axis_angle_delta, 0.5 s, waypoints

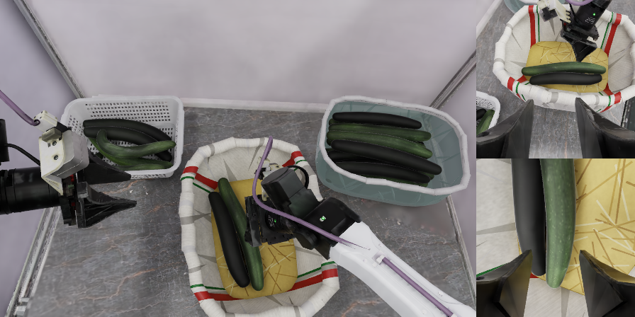R 283 -31 166, 32 42 -85, 29 -90 -33, 50. L 281 191 415, 30 -89 -33, -95 -32 0, 43. Camera 70 20 888, 49 -1 -87, 0 -100 1

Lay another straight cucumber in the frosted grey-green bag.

right position: 0.1 0.1 -0.5; rotation: -0.34 -0.53 -0.78 0.7; gripper: 5.1
left position: -0.1 -0.1 -0.1; rotation: -0.62 0.71 -0.33 1.5; gripper: 4.3
